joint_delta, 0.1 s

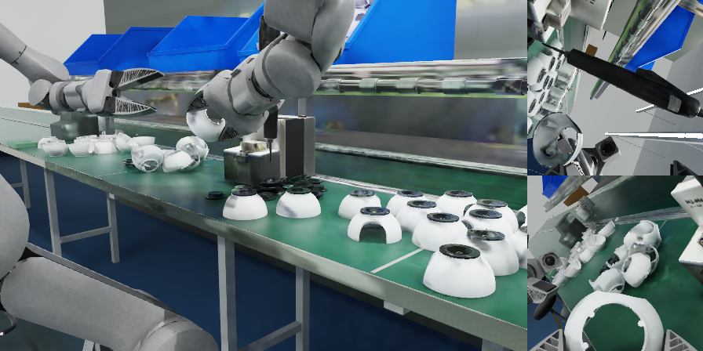R joints 21 -69 -151 -114 106 5 34, 429 -21 150, 22 92 -31, 61 -38 -70, 67. L joints 29 76 95 -73 -132 72 -61, 432 182 202, 30 -95 5, 38 17 91, 69. Camera -73 -722 224, 66 73 -20, 74 -67 -1

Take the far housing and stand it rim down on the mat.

R539510492554438461551495 L502504498506511507489501
